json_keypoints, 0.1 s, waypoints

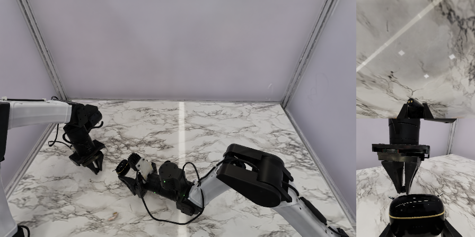R 261 158 68, 42 90 -7, 91 -42 3, 52. L 286 269 44, -16 -21 -97, 78 -62 0, 17. Camera -158 -6 673, 75 -1 -66, 0 -100 2
{"right": {"points": [210.6, 49.1, 77.1, 228.5, 172.7, 67.2, 294.0, 142.3, 69.6]}, "left": {"points": [305.5, 293.5, 160.3, 301.0, 257.2, 44.5, 271.9, 280.2, 44.4]}}

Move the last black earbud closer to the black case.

{"right": {"points": [210.6, 50.1, 76.0, 234.1, 171.3, 67.0, 289.2, 145.5, 69.2]}, "left": {"points": [311.2, 296.4, 152.9, 307.8, 266.5, 35.4, 279.8, 288.2, 36.0]}}
